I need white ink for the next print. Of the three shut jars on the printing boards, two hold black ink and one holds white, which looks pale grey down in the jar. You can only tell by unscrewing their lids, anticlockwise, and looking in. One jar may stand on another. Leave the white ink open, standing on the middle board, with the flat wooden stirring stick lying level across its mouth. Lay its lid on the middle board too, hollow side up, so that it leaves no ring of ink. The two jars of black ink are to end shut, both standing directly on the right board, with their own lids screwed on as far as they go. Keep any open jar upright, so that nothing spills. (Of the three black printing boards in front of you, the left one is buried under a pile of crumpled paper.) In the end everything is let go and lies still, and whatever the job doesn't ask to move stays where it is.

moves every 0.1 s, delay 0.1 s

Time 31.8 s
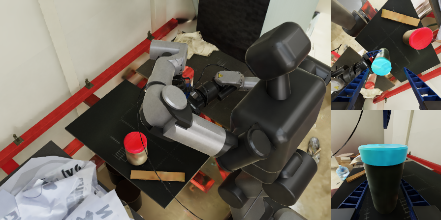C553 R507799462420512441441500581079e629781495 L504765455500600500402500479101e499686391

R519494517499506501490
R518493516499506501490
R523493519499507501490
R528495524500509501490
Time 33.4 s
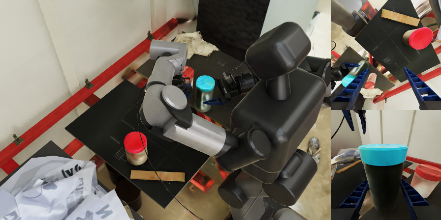C553 R543799498403512480480500598079e667773479 L504765455500600500402500479101e499686391

R512496522500507501490
R508496524500507501490e501502491
R507495529499508502490
R509495537499510501490
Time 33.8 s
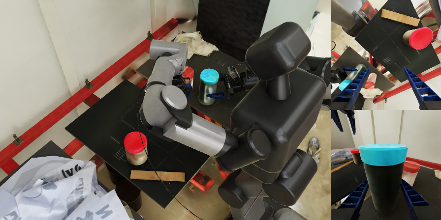C553 R547799507401512490490500599079e669773476 L504765455500600500402500479101e499686391

R506495525500507501490
R501495525500506501490
R499495531499507502490
R498494540500510502490
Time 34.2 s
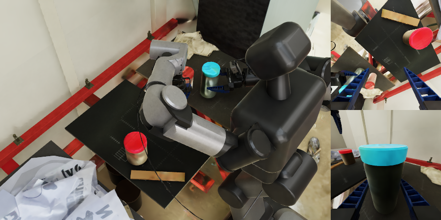C553 R549799518401512501501500600079e669773475 L504765455500600500402500479101e499686391

R498493526500507502490
R496493524500506501490
R494494531500507501490
R493494538501508501490
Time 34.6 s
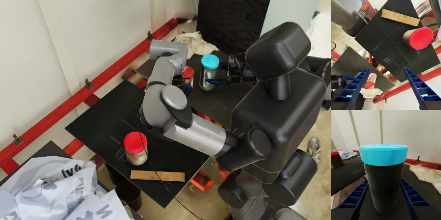C553 R549799531401512512512500599079e666774478 L504765455500600500402500479101e499686391

R494494525500505502490
R494493526500505502490
R493494532500507501490
R493493539501509501490
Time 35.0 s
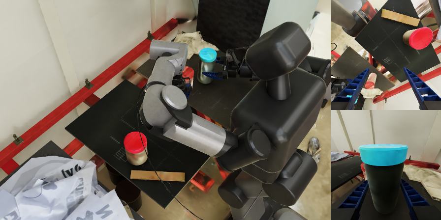C553 R547799545404512524524500597079e662776482 L504765455500600500402500479101e499686391

R494493524501505501490e489504507
R493494523500505502490
R493493531500507502490
R493492540500509502490
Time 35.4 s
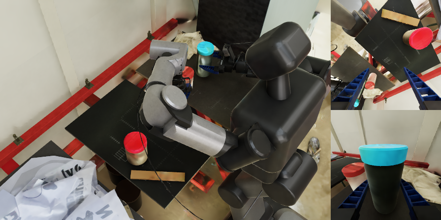C553 R545800555406512531531500595079e659777485 L504765455500600500402500479101e499686391

R494492527501506501490
R493502520501504501490
R493511522500504501490
R495511517499504502490
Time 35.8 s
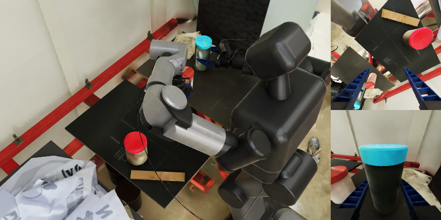C553 R544802566409512540540499592079e654778489 L504765455500600500402500479101e499686391

R497505507
R498502500500500501524
R499501499500499500524
R499501499500499500521
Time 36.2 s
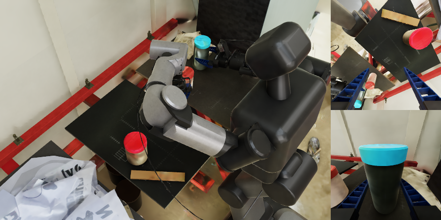C553 R543804569410511543543500590089e649780488 L504765455500600500402500479101e499686391

R499501499500499500505
hold
hold
hold
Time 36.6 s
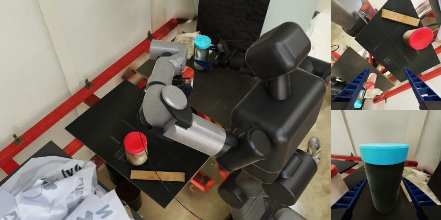C553 R543804569410511542542499591101e649780488 L504765455500600500402500479101e499686391

R512493494
R524487489
R532486486
R532488484
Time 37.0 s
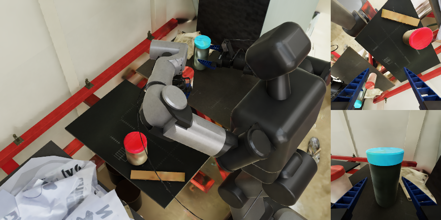C553 R550800565410510541542500591101e656778485 L504765455500600500402500479101e499686391

R532488482
R521492489
R506485477500496500500
R496474461500493500500
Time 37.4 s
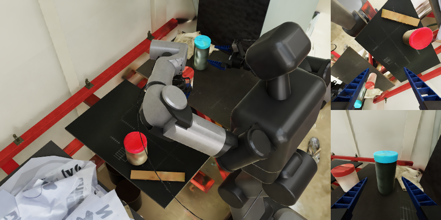C553 R558796560409510541541500591101e665775480 L504765455500600500402500479101e499686391

R488470452500491499500
R482471450500490499500
R487484469500493499500e512486507
R495496487e502498500
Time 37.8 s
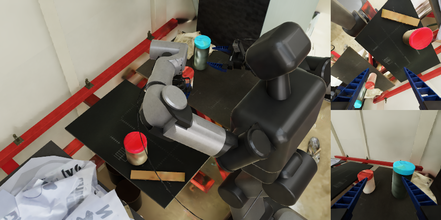C553 R553784544406510531531500595101e674767482 L504765455500600500402500479101e499686391

hold
hold
hold
hold
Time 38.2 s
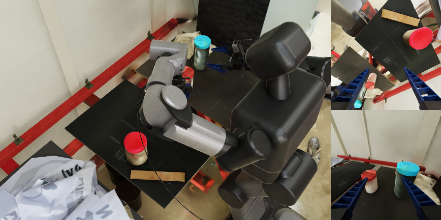C553 R553784542405511530530500595101e674767482 L504765455500600500402500479101e498687390

L492504497e497503495
L470514488502501499500e490511484
L444528474e483521469
L429540456500499499500e482527460
L431545443499500500500e486527458
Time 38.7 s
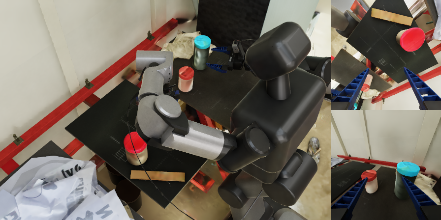C553 R553784542405511530530500595101e674767482 L486774447501600502401501483101e494693381

L442542440498499501500e491523460
L464529455e496515474
L486513480e498507489
L497503495
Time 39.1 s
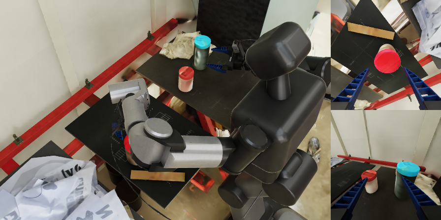C553 R553784542405511530530500595101e674767482 L469785430500600501402500482101e491699370

hold
hold
hold
L499506499
L500512499
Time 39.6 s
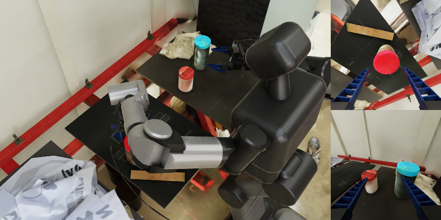C553 R553784542405511530530500595101e674767482 L469786430500600501402500482101e491700370

L500514499
L501514499
L501515500
L501511499
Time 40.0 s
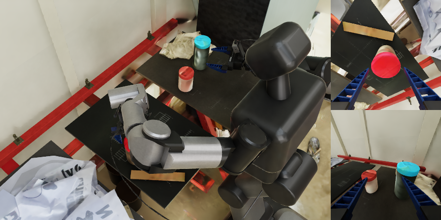C553 R553784542405511530530500595101e674767482 L469790430500600501402500482101e490701370

L501511499
L501512500
L501511499
L501508499
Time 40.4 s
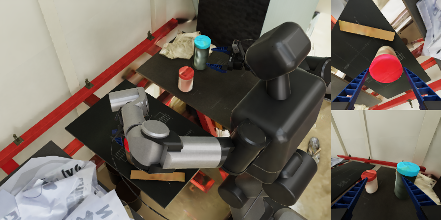C553 R553784542405511530530500595101e674767482 L469795430500600501402500482101e490703371

L500505499
L500504499
L500502500499501500460e501497504
L501501500499501500460e501497504
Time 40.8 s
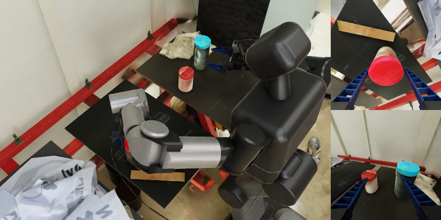C553 R553784542405511530530500595101e674767482 L469796430500600501402500482099e490703371

L500500500500500500460
L500500500500500500460
L500500500500500500460
L501490501
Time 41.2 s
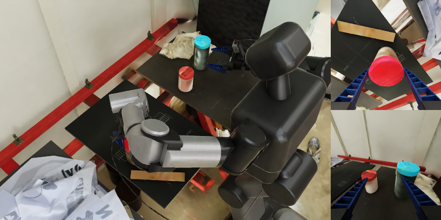C553 R553784542405511530530500595101e674767482 L469797430500600500402500482096e490703372

L503481502
L507482507
L510489511
L513495511
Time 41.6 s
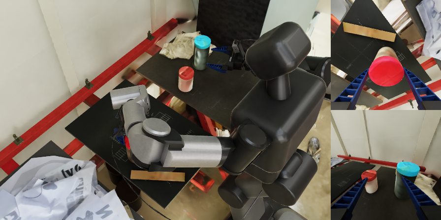C553 R553784542405511530530500595101e674767482 L471792430500600499402500482096e490701372

L509496509
L508496509
L510496510
L512496512
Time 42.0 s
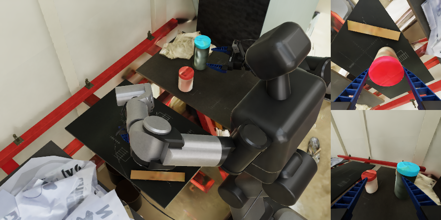C553 R553784542405511530530500595101e674767482 L476792433501600499402500481096e491700373

L509496510
L509497509
L510497510
L512497511
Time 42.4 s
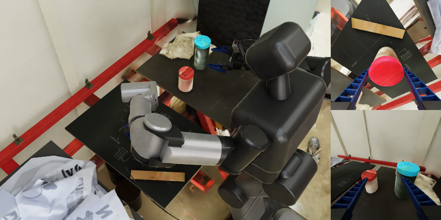C553 R553784542405511530530500595101e674767482 L480792435500600499402500482096e491700375

L509497509
L509497509
L510497510
L511496511
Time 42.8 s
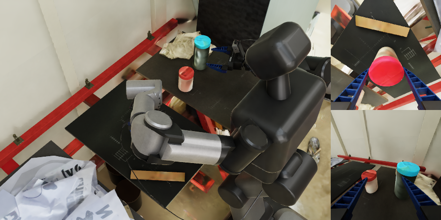C553 R553784542405511530530500595101e674767482 L484792438500600499402500482096e491699377

L509496510
L508497509
L508498508
L508498507
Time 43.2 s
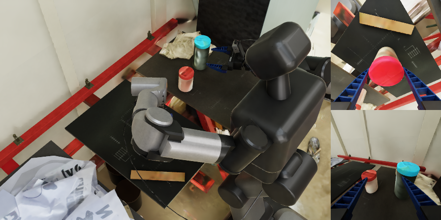C553 R553784542405511530530500595101e674767482 L488792440500600499402500482096e491698380

L507497507
L506497507
L505497507
L503497506
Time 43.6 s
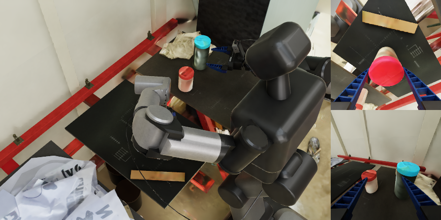C553 R553784542405511530530500595101e674767482 L491792442500600499402500482096e491698381

L501499505
L501501504
L501502503
L502503502
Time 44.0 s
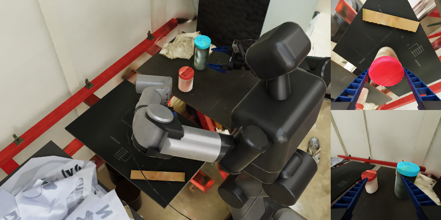C553 R553784542405511530530500595101e674767482 L492793443500600500402500482096e491698382

L501502502
L501502502
L501502502
L501502502
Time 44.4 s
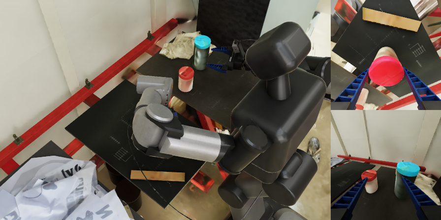C553 R553784542405511530530500595101e674767482 L492794443500600500402500482096e491699383

L500503501
L500503501
L500503501
L500503501
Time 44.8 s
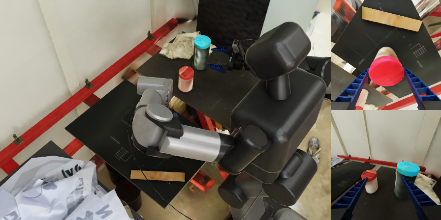C553 R553784542405511530530500595101e674767482 L492795443500600500402500482096e491699383

L500503501
L500502501
hold
hold
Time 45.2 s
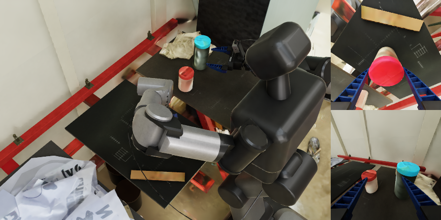C553 R553784542405511530530500595101e674767481 L492797443500600500402500482096e491700384

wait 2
R493501487500496501500
R485501474500491501500
R480500468500489501500
R487500479500493500500
R486500478500492500500
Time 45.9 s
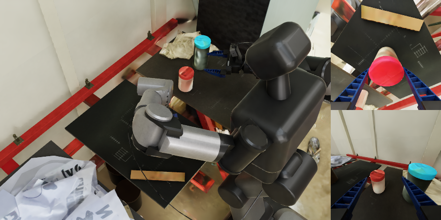C553 R548784533403510520520500598101e672769481 L492797444500600500402500482096e491700384

R483500472500490500500
R480501467500488500500
R487500478501492500500
R487501479501493500500
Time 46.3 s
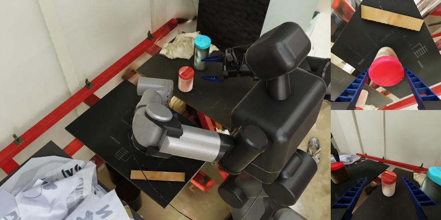C553 R541784522401510506506500600101e669770484 L492797444500600500402500482096e491700384

R484502473500490500500
R480502466500488500500
R487501480500493500500e489507504
R487503478500492500500e488508502
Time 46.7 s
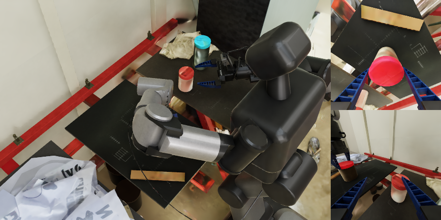C553 R536785512401511494494500600101e666772487 L492797444500600500402500482096e491700384

R484504474500490501500
R480505468500489501500
R487503480500493500500
R487505479500493500500
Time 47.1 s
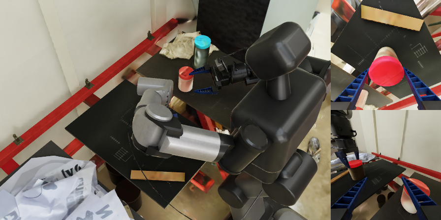C553 R530787502402510482482500598101e660775488 L492797444500600500402500482096e491700384

R484508473500490500500
R481509466500488500500
R487504480500493500500
R488506480500493500500
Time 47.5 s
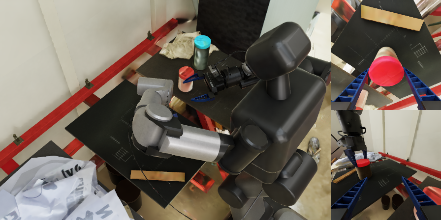C553 R524789491405510469469500595101e653777491 L492797444500600500402500482096e491700384

R485510474500491500500
R481512467500489501500
R487507479500493501500
R488508480499493500500
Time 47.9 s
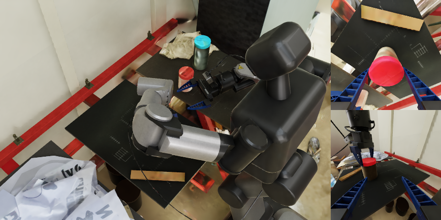C553 R518793482410510458458500591101e645780492 L492797444500600500402500482096e491700384

R485511475500491500500
R482513469500489500500
R488508480500493500500
R488509480500493500500
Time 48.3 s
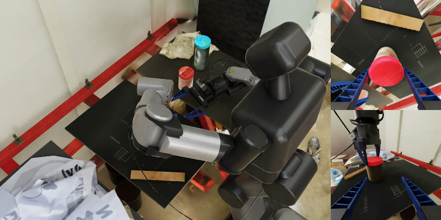C553 R513797473415510449449500586101e637782492 L492797444500600500402500482096e491700384

R485512475500491500500
R483513471500490500500
R488509480500493500500
R491507484500494500500
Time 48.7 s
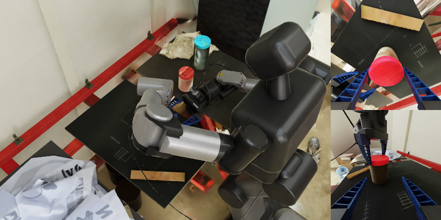C553 R508802464421510440439500579101e628783492 L492797444500600500402500482096e491700384

R491507485500494500500
R491507484500495500500
R493505487500496500500
R495504490500496500500
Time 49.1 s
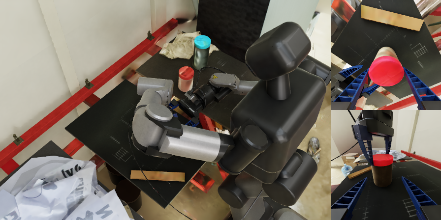C553 R505804458425510434434500575101e621783491 L492797444500600500402500482096e491700384

R495504492500497500500
R496503494
R497502494500498500500
R497503494
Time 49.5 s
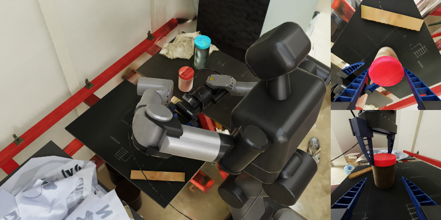C553 R503806455428510432431501573101e618783491 L492797444500600500402500482096e491700384

R497503494500498500500
R497503494500497500500
R497501497
R498500498e498497506
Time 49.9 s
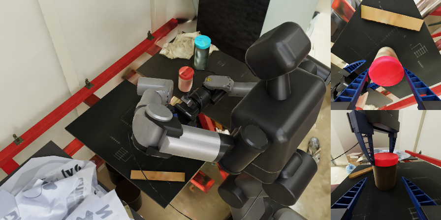C553 R502807454430510430429501571101e615783490 L492797444500600500402500482096e491700384

Re501498506
R501502500
hold
hold
